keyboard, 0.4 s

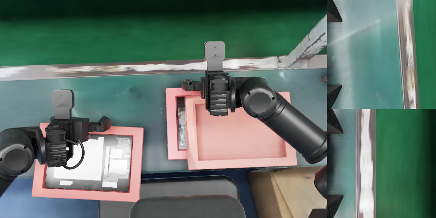R 136 1028 283, -2 93 38, 100 0 5, 108. L -234 1032 168, 2 93 36, 100 0 -5, 108. Camera 1034, 0 98 19, 100 0 0

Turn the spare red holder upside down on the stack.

R> a1 r9 w2 i1 L> s1
